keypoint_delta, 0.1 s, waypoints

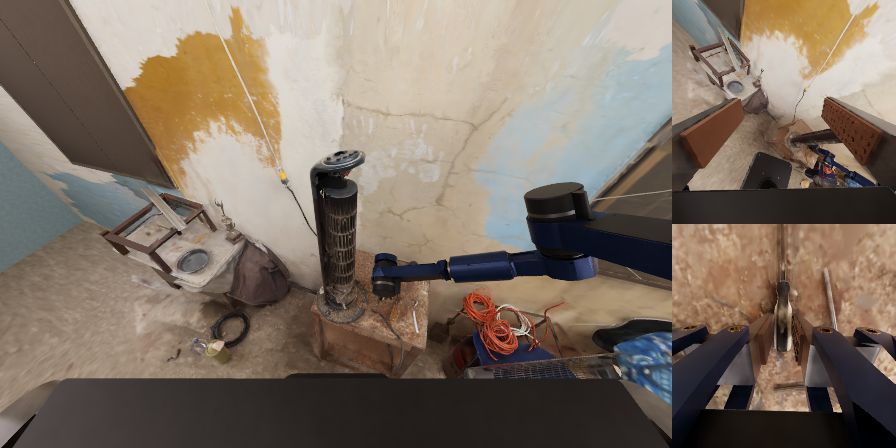R 188 838 447, 15 97 21, 80 0 -60, 17. L -487 69 266, 7 67 74, 83 -45 33, 75. Base. Camera 859, 0 71 71, 100 0 0

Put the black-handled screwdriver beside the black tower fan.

R496497497513501490486501511 L500499500500500500500500500 B500500500
